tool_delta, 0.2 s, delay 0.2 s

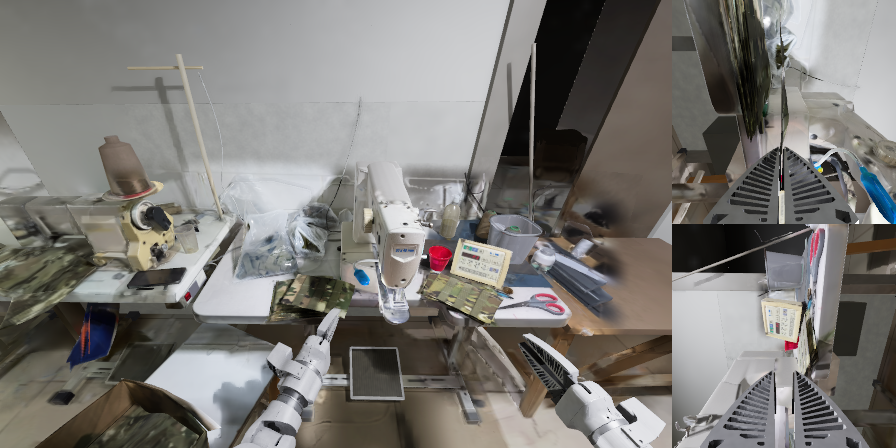R 446 567 408, -19 1 98, 0 100 -1, 22. L -6 595 527, 38 -1 92, 0 -100 0, 2. Base. Camera 646, 0 50 86, 100 1 0

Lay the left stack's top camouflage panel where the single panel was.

R500500500500500500501 L510508490500500500498 B500500500
